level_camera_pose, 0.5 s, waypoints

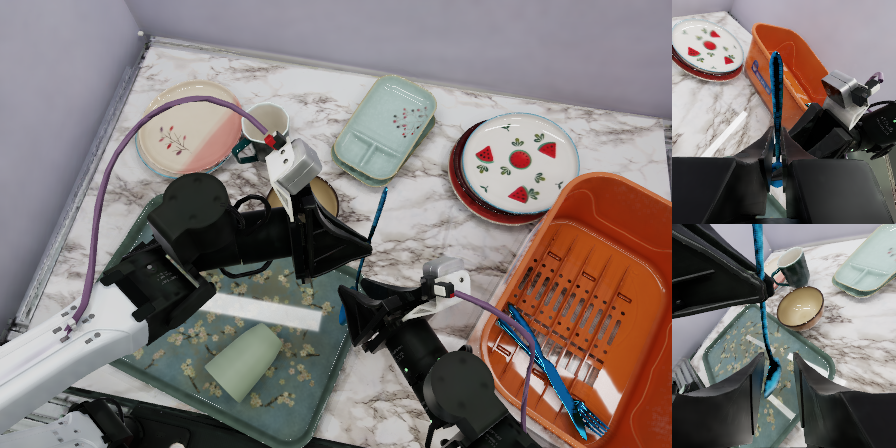R 27 562 128, -47 14 87, 82 43 38, 33. L 28 490 166, 97 10 21, 23 -52 -82, 8. Camera 751, -1 93 36, 100 1 0
R507641282453514587582543538033 L507622291597510521523448418008

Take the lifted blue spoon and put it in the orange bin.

R506635284453508588581542540000 L507623292597510520523447418032
